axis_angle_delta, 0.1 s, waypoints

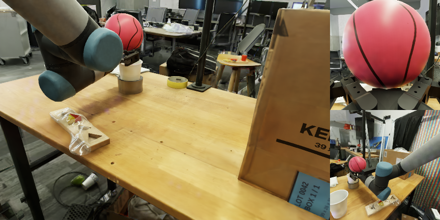R 660 139 160, 98 13 15, 13 -99 0, 85. Camera 115 -371 312, 76 48 -44, 56 -83 6

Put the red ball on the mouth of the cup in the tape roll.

position: -0.6 1.6 -0.4; rotation: -0.38 0.93 -0.02 0.8; gripper: 8.5
